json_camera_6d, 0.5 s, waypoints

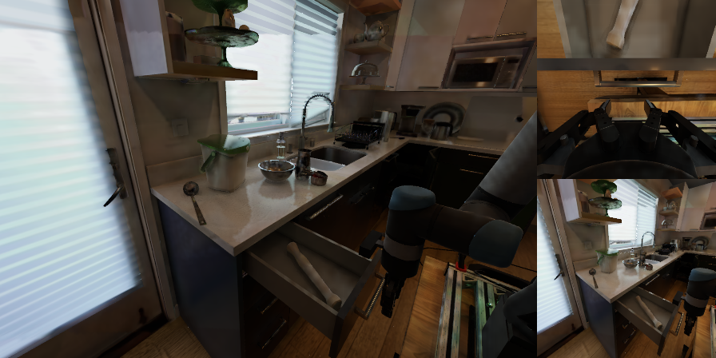R 310 309 539, 4 94 33, 67 -26 69, 64. Camera 432, 2 -93 -37
{"arm": {"position": [0.310, 0.309, 0.539], "rotation": [-0.738, -0.194, 0.646, 0.673, -0.265, 0.690], "gripper": 0.064}}

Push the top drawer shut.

{"arm": {"position": [0.302, 0.324, 0.552], "rotation": [-0.739, -0.191, 0.646, 0.673, -0.263, 0.692], "gripper": 0.064}}
